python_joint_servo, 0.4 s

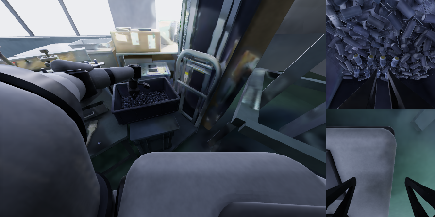R joints 56 20 3 -134 2 75 -1, 153 -199 -261, 0 1 -100, 0 -100 -1, 89. L joints -67 31 -64 -67 -13 50 -80, 583 269 83, -7 16 -98, -92 -39 0, 19. Torso joints 280. Base. Camera 63 60 505, 70 -1 -72, 0 -100 1
right.servo_j([0.971, 0.348, 0.054, -2.332, 0.030, 1.303, -0.026])
right.gripper.move(0.089)
left.servo_j([-1.161, 0.540, -1.113, -1.171, -0.228, 0.866, -1.401])
left.gripper.move(0.019)
torso.move(0.280)
base.move(0.000, 0.000, 0.000)

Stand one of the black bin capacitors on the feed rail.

left.servo_j([-1.143, 0.511, -1.120, -1.136, -0.250, 0.885, -1.391])
left.gripper.move(0.016)
